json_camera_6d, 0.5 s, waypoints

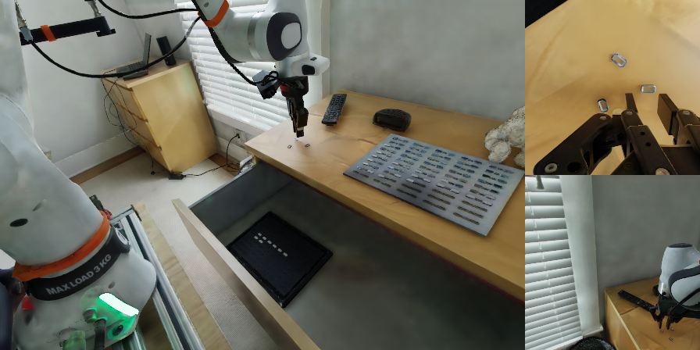R 107 -131 758, 17 78 60, -18 -57 80, 27. Camera 407, -16 -78 -60
{"arm": {"position": [0.107, -0.131, 0.758], "rotation": [-0.969, 0.242, -0.040, -0.176, -0.574, 0.799], "gripper": 0.027}}

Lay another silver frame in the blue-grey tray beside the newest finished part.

{"arm": {"position": [0.101, -0.126, 0.769], "rotation": [-0.978, 0.207, -0.013, -0.135, -0.589, 0.797], "gripper": 0.027}}
